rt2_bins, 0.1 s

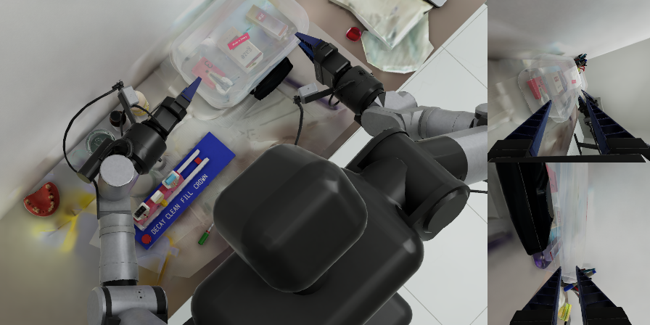R 364 -408 102, 96 4 -29, 29 -2 96, 29. L 439 -140 159, 28 -92 -27, -28 -35 89, 71. Camera 55 67 1439, 14 -13 -98, -69 -72 0

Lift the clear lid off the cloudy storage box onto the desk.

0 128 128 132 128 133 128 255 128 128 128 128 128 128 81
